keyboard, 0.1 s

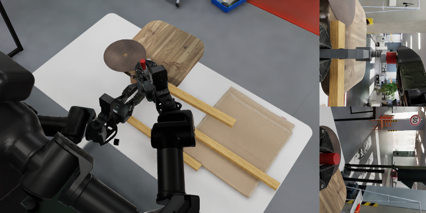R -70 932 786, -35 17 92, 93 -2 36, 18. L -81 1054 773, 56 7 82, 83 -1 -56, 14. Camera 1270, -1 84 54, 100 1 0

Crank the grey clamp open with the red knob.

R> d7 x18 L> x14
